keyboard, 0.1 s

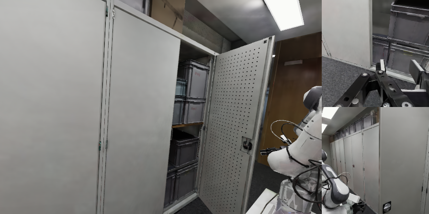R 805 360 901, -75 40 53, 57 -2 82, 44. Camera 835, 1 9 100, 100 -9 0

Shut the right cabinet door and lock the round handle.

> d9 f2 w4 k3 e1 j2
